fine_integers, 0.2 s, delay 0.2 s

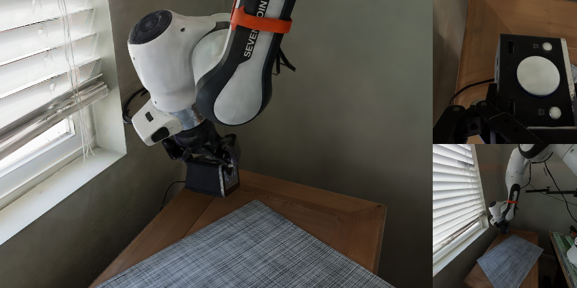R 505 -295 90, -10 -43 -90, -99 -3 12, 75. Camera 255 336 513, 31 -82 -48, -94 -35 0
50540,-29496,9048,19818,-18747,3290,7463

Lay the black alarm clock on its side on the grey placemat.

46219,-22515,11781,22627,-19690,-486,3459
